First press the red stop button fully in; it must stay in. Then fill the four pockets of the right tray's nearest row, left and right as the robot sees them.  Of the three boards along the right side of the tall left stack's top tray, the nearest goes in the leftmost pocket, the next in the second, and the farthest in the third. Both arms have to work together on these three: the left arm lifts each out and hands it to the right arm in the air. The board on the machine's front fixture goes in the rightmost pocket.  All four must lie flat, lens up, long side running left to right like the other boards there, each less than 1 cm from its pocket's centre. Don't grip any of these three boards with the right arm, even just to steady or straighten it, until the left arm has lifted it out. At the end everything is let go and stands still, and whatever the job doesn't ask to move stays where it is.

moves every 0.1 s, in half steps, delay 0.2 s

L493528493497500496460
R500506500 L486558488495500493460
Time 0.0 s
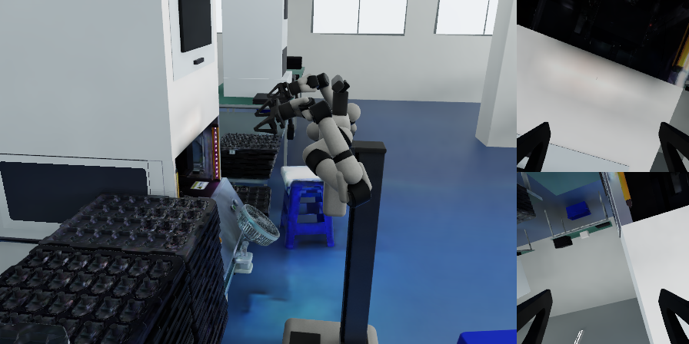C520 R517602764408538514474473407089e610646789 L500601640408536517497535406089e583648593

R500506500 L482576486492500489460
R500504500 L489548493495500495460
R500504500 L491546493497502494461
R500504500 L486560490495502493477
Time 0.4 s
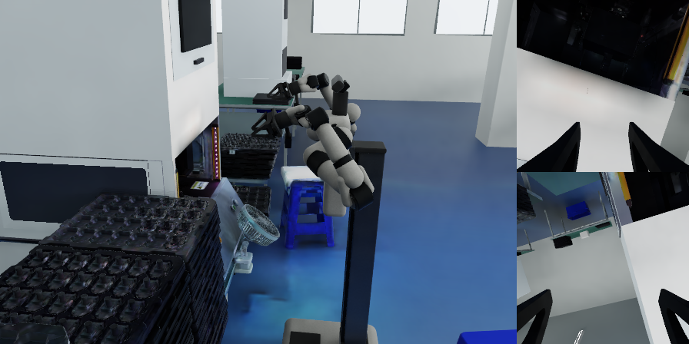C520 R517602764408538514474473407089e610646789 L497612637410542515498532405024e586652594

L482578486492500489500
L491546493495500495500
L491546493497502494500
L486558490495502493500
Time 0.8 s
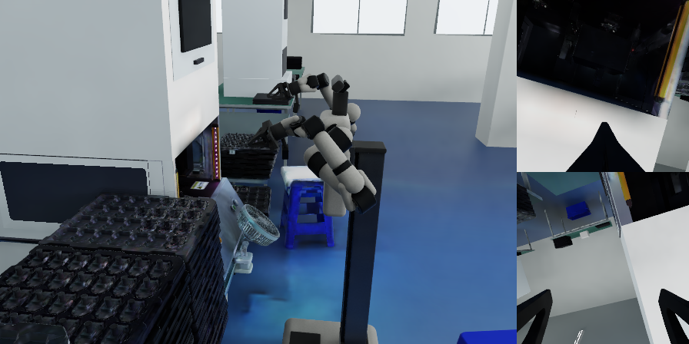C520 R517602764408538514474473407089e610646789 L495623635413547514500529404000e589655596

L484576488492500489500
L491544495495500495500
L491548495495502493500
L485560492495502493500
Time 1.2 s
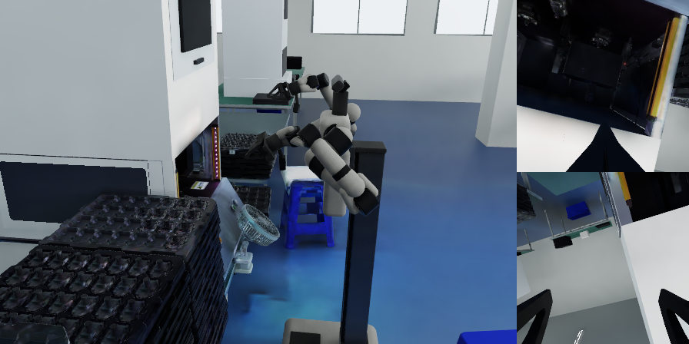C520 R517602764408538514474473407089e610646789 L492635632415551512501525403000e593656597

L484578490494502489500
L492550497497502492500
L492548497495502493500
L485558494495502493500
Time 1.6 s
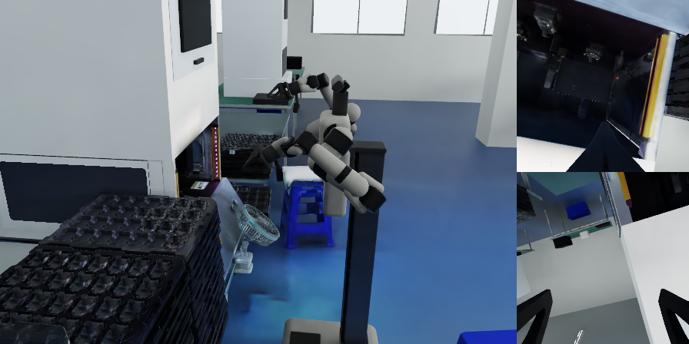C520 R517602764408538514474473407089e610646789 L489645630418556511502522402000e597654597

L485578492494502489500
L492546497495502493500
L492544497495502495500
L485556492495500493500
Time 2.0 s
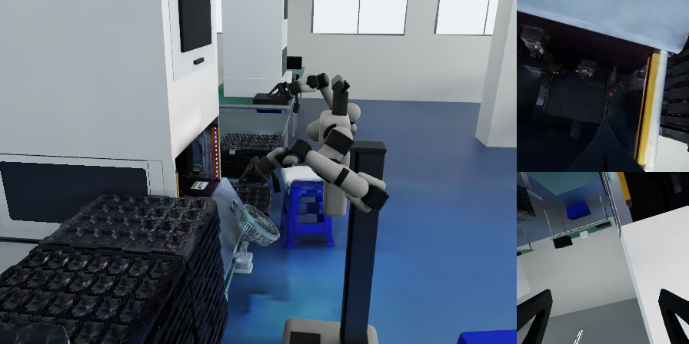C520 R517602764408538514474473407089e610646789 L486657627421561509502518402000e598653596

L484574488495500491500
L489542495495502495500
L489542495495502495500e488512500
L484554490495502493500e482518501
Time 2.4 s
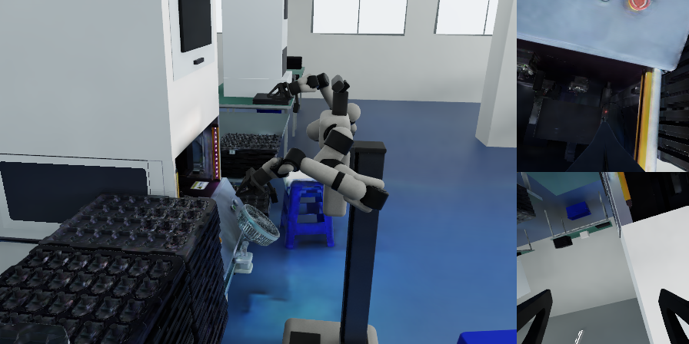C520 R517602764408538514474473407089e610646789 L484668626424565507503514401000e597652595

L482566486495502491500
L487532492
L484536490495500497500
L482552486493500495500e482518501
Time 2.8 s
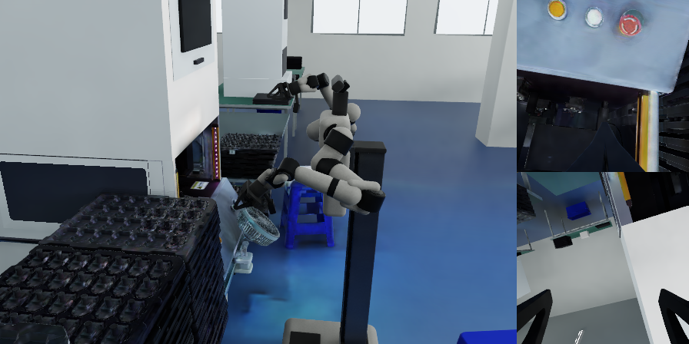C520 R517602764408538514474473407089e610646789 L482679624428569506502511401000e594654594

L482572484495500491500e476522501
L485530492
L480526487496498499500
L478548487495500495500
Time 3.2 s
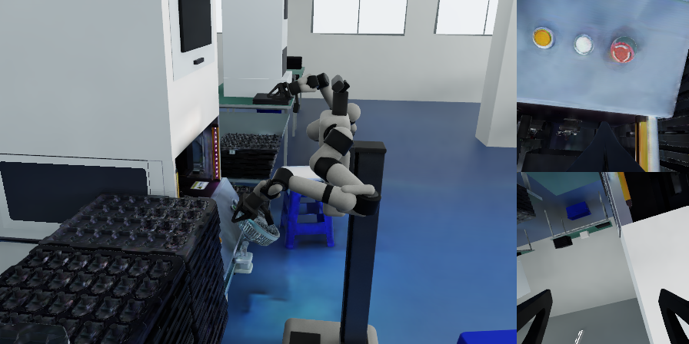C520 R517602764408538514474473407089e610646789 L480690622432573504502508400000e591656593

L480564485495502493500e473506496
L484538490495502497500e482516503
L487522492498500498500
L482518488496498499500
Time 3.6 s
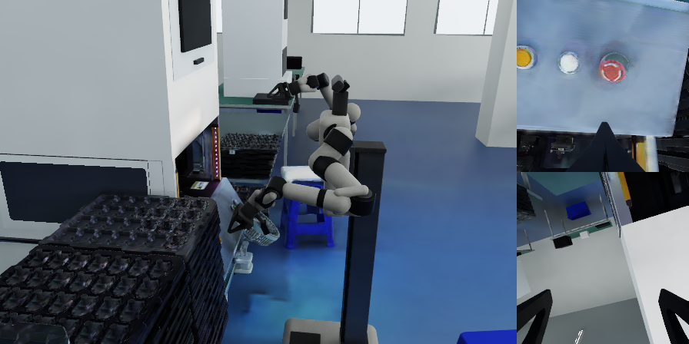C520 R517602764408538514474473407089e610646789 L477702620436577502501504400000e587655592

L486530490
L489522493498500498500
L489514492e488510504
L489512495498500498500e491516507
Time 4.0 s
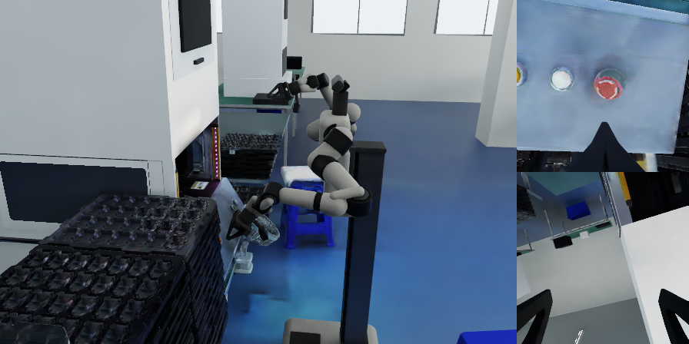C520 R517602764408538514474473407089e610646789 L475706618437578500502502400000e584656592

L491508495
L489504492
L491508491498500500500
L493512495
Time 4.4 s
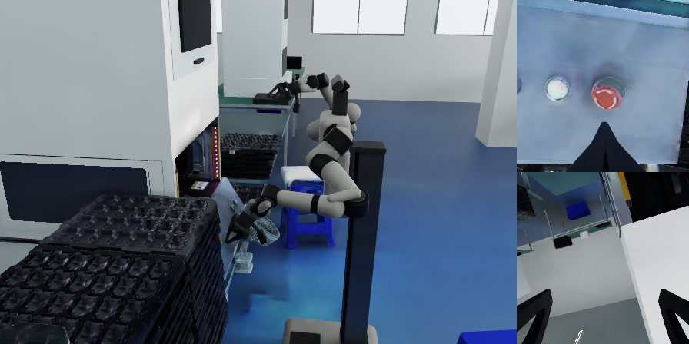C520 R517602764408538514474473407089e610646789 L474709618438578499502501400000e583657592

L492504497
L493498497
L494496499e497510507
L495494497e499510506
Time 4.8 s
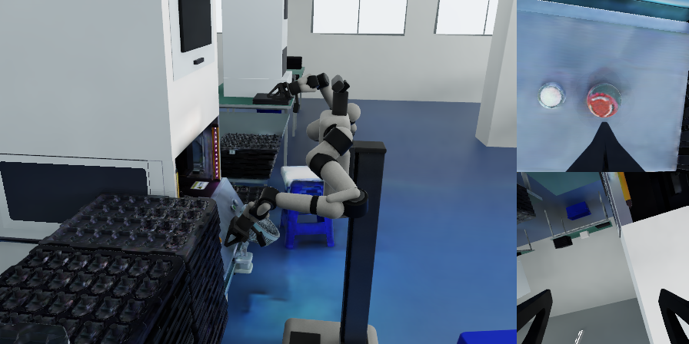C520 R517602764408538514474473407089e610646789 L474711617438579499501500400000e582657592

L496496501
L498496500
hold
hold
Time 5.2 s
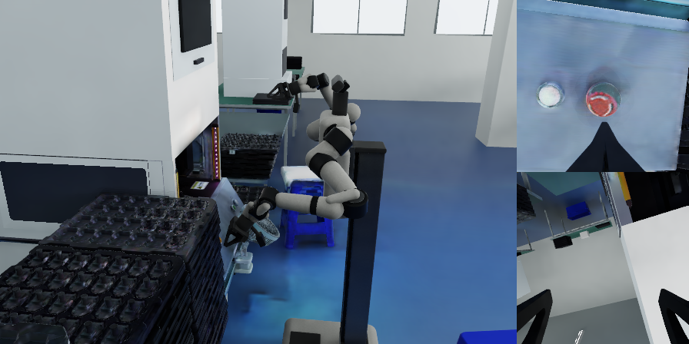C520 R517602764408538514474473407089e610646789 L473711617438579499501500400000e582657592

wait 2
L494504501
L492508499
L492512497
L491512495
L490514497
L490514497
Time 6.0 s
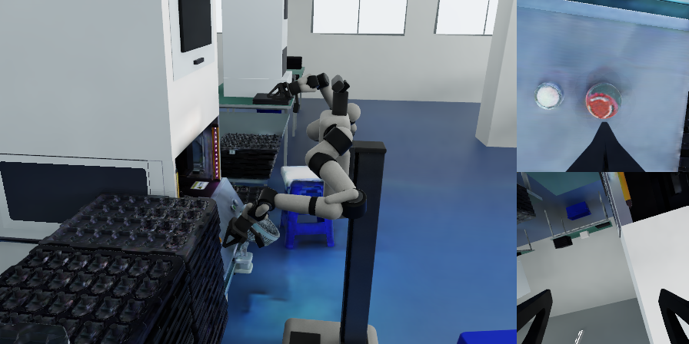C520 R517602764408538514474473407089e610646789 L472713617438578500502501400000e581657592

L492508497
L492508497
L490510497e490504501
L492514497e488504502
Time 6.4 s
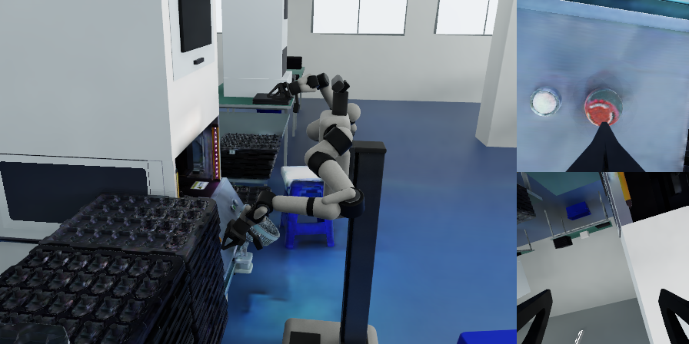C520 R517602764408538514474473407089e610646789 L470715617438578500502501400000e579656592

L489510495
L489512495
L492508497
L490506497
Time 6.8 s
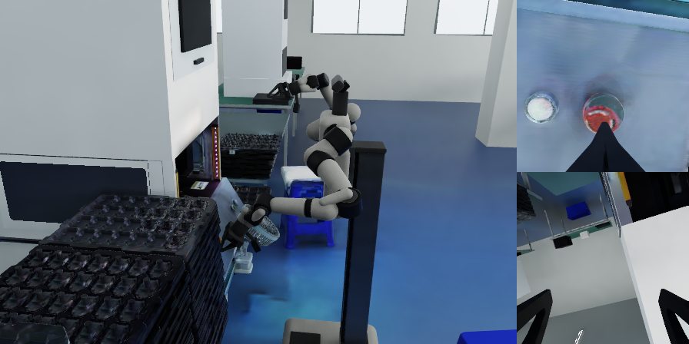C520 R517602764408538514474473407089e610646789 L469717617438579500502501400000e577656591

L488508498
L490508497
L490504497
L492504497
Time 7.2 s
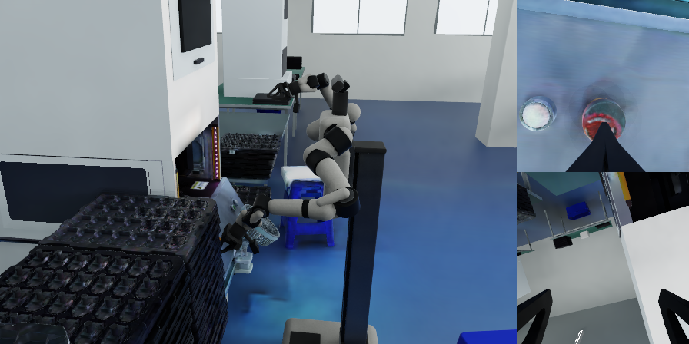C520 R517602764408538514474473407089e610646789 L467719617438579500502501400000e574655591

L495504497
L496502499
L496502499
L496504499
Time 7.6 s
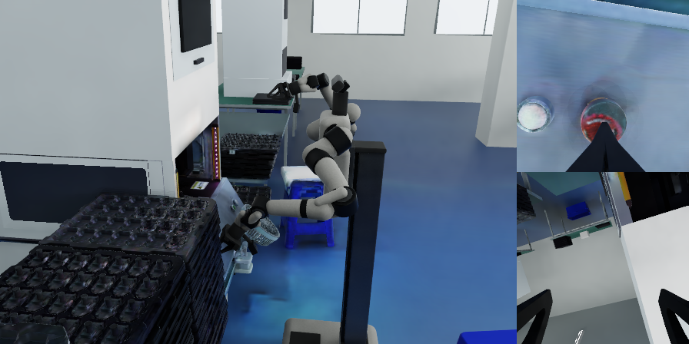C520 R517602764408538514474473407089e610646789 L466719617438578500502501400000e573655591

L495504497
L495504497
L496504499
L494504499
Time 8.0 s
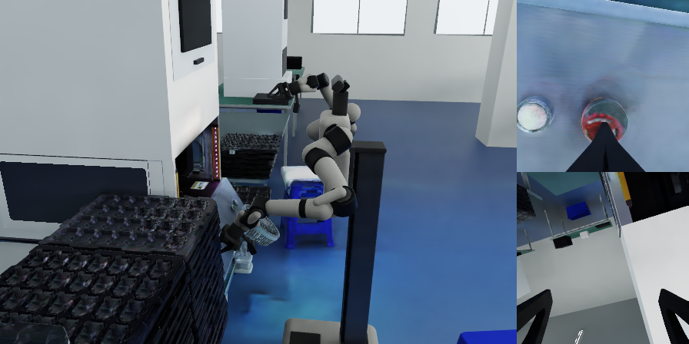C520 R517602764408538514474473407089e610646789 L465720617438579500501501400000e572654591

L493504497
L500500500
L500500500500500500500
L502500500
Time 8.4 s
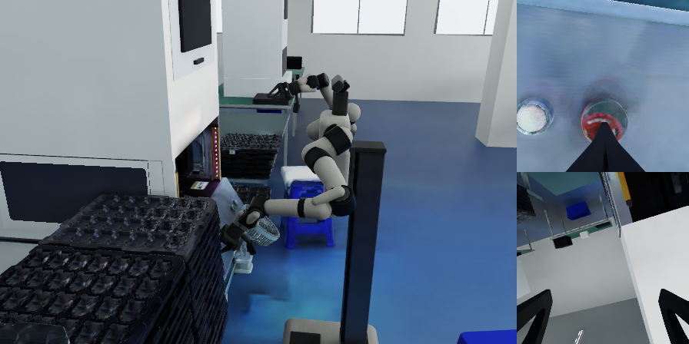C520 R517602764408538514474473407089e610646789 L465720617439579500501500400000e571654591

L502498500
hold
hold
L504504501
L504504501
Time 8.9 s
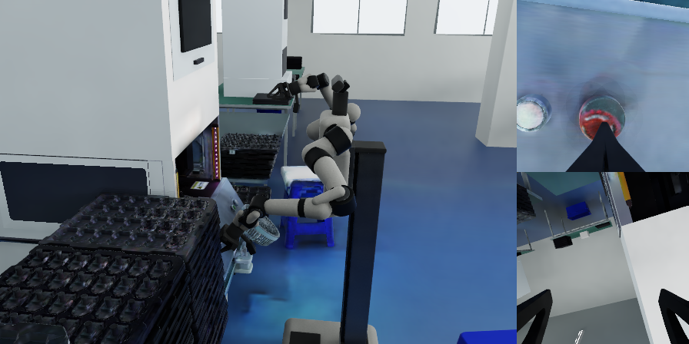C520 R517602764408538514474473407089e610646789 L465719617438579499501500400000e571654591

L504502501
L502502500
hold
hold
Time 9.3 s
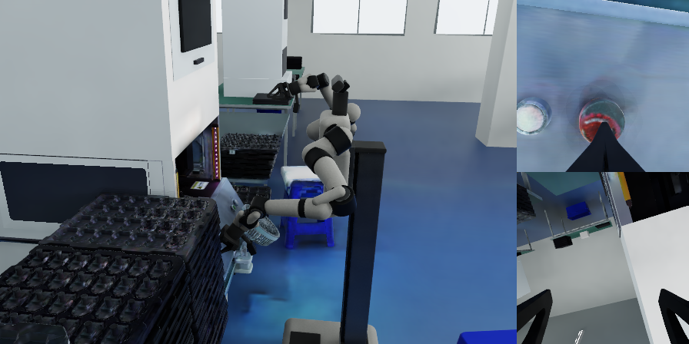C520 R517602764408538514474473407089e610646789 L465720617438579499501500400000e573654591

L532464495
L563432489
L570416492500498498540
L568428494503494492540
L533406491503492495540
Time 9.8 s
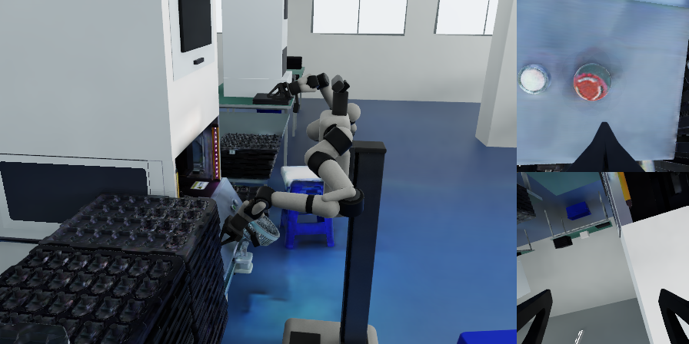C520 R517602764408538514474473407089e610646789 L473706614438578498502499400009e580656592

L506388485502492500527
L496382486500492500514
L492378483498490502506
L493382481500488500500
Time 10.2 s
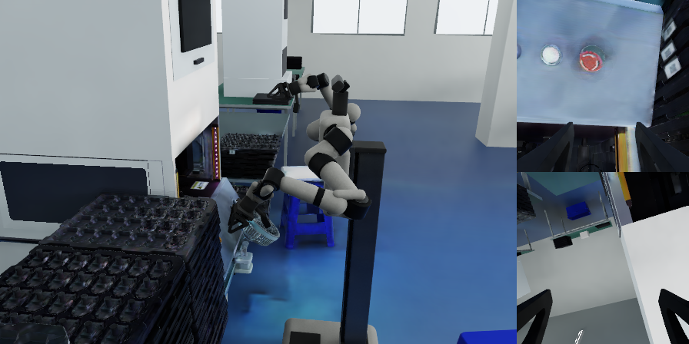C520 R517602764408538514474473407089e610646789 L478683613440580496508501400055e582657593

L493384483500490498500
L493384481498492498500
L493384481498490498500
L492386475498488498500
